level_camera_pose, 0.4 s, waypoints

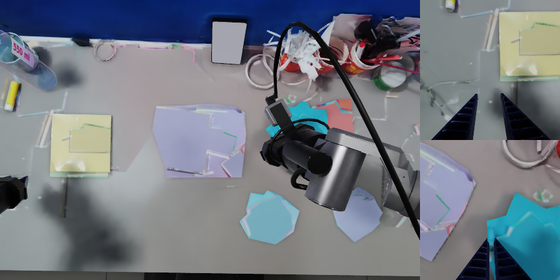R 182 798 81, -18 93 31, 88 0 48, 9. L -394 744 -15, 0 94 34, 100 0 0, 35. Camera 852, 3 100 9, 100 -3 0
R545699270482593531588500548009 L402686246500594534600500500035

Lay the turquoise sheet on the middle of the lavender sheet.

R505698265465583543577500564000 L402686246500594534600500499036
